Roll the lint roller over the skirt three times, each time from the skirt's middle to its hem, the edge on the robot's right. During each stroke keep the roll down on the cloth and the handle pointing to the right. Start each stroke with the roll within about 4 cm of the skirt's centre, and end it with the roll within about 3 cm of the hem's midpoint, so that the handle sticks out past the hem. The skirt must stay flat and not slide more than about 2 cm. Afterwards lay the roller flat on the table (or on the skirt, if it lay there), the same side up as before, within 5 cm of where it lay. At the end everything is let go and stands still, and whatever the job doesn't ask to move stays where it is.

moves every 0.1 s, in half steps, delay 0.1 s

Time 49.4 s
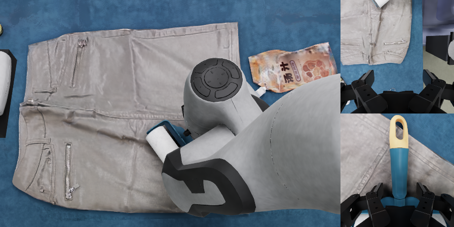C570 R520710310504600502558499419060e548557246 L440640292501600501500501400085e441557174

R500388504
R500382500
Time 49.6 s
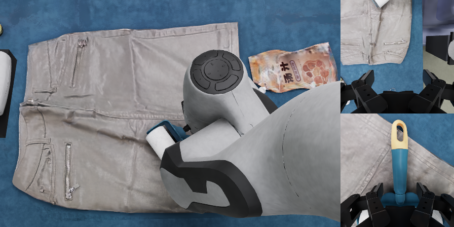C570 R520703311504600502558499419060e551555241 L440640292501600501500501400085e441557174

R500382498
R502384496
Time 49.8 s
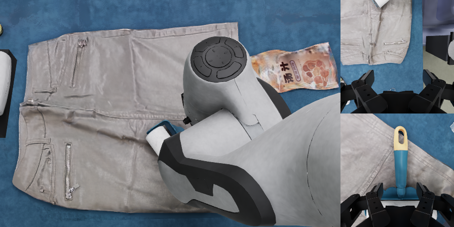C570 R520695311504600502558499419060e554552235 L440640292501600501500501400085e441557174

R502416494
R502448496
